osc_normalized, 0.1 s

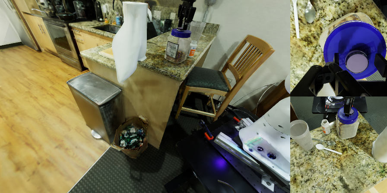R 586 57 191, 1 0 -100, -96 27 -1, 62. Camera 20 599 325, 64 -38 -67, -46 -88 6

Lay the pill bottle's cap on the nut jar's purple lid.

[-0.001, 0.001, 0.012, 0.000, 0.000, 0.000, -0.42]
